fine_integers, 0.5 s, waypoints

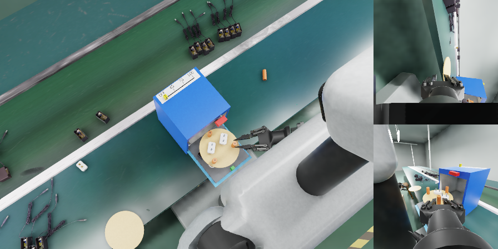R 176 -58 167, 48 81 -33, 86 -51 0, 26. L 83 515 -3, 80 -45 -39, 34 -20 92, 32. Camera 89 247 1242, 22 -18 -96, -58 -81 1
17560,-5796,16684,-18958,-10821,-13416,2606,8300,51476,-257,17644,10256,6776,3240

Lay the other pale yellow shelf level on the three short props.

13967,-10090,16032,-18105,-11397,-12993,2443,12256,49244,1833,17632,10192,6659,2381
